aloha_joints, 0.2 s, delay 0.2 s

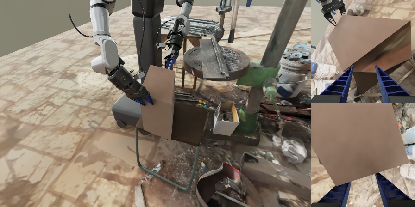R joints 3 -58 33 -36 22 -48 -91, 173 -533 -31, 48 32 -82, 88 -16 45, 56. L joints -40 11 -93 -68 22 2 127, 154 -207 -8, -2 -83 -56, -67 43 -61, 55. Camera 490 -1086 498, -34 69 -64, 91 40 -6
[-0.705, 0.197, -1.627, -1.191, 0.376, 0.040, 2.216, 0.53, 0.050, -1.015, 0.569, -0.633, 0.382, -0.839, -1.581, 0.54]

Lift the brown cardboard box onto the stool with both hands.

[-0.699, 0.434, -1.566, -1.585, 0.362, 0.188, 2.220, 0.77, 0.162, -1.184, 0.540, -0.810, 0.327, -0.842, -1.511, 0.78]
